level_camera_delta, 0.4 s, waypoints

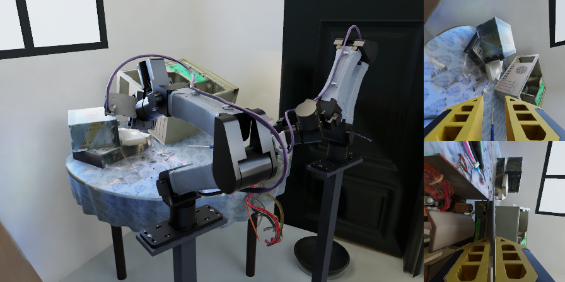R 144 370 999, -90 26 34, -25 -97 8, 2. L -214 262 897, -55 39 74, 5 -87 50, 20. Camera 490, 0 35 94, 100 0 0

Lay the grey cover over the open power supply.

R498487502498505507498 L499502500500499500499
